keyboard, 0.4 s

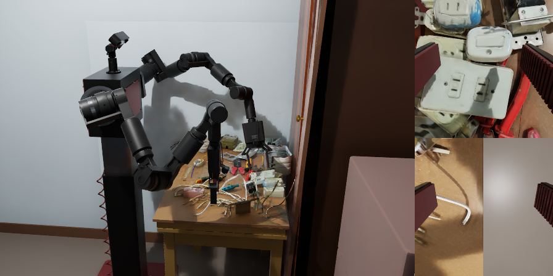R 29 734 1343, 1 100 0, -11 0 -99, 86. L 242 763 1681, 15 90 -41, -99 16 -1, 75. Camera 847, 0 34 94, 100 0 0

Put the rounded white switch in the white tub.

L> d5 f13 s10 q2 z2
